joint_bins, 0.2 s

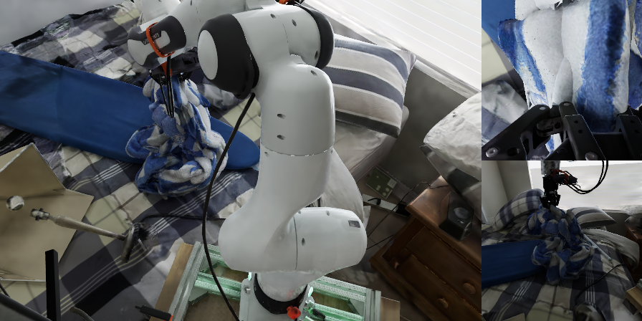R joints 18 26 27 -104 -18 132 21, 493 450 306, 8 6 -100, -55 84 0, 30. Camera -264 14 1067, 56 17 -81, 27 -96 -1

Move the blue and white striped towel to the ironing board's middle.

128 129 128 128 127 129 128 1
